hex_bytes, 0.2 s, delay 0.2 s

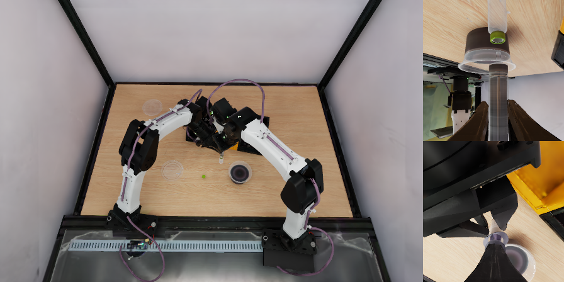R 48 785 431, -16 96 21, 83 2 55, 0. L 40 847 439, 66 62 -42, 55 -2 84, 15. Camera 968, 0 87 49, 100 0 0

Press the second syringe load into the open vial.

6E589079080D8008149E27CA8057DE7E280480DFFF
